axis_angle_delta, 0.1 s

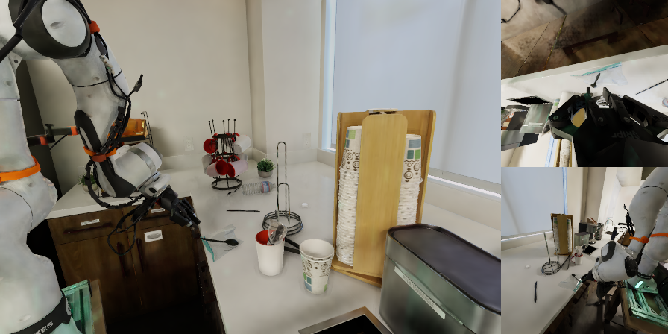R 415 191 101, 52 -36 -77, 56 83 -1, 35. Camera 144 -561 511, 55 80 -26, 82 -58 -5

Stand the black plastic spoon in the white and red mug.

position: 1.3 1.5 0.0; rotation: 0.50 -0.87 0.01 1.5; gripper: 3.5
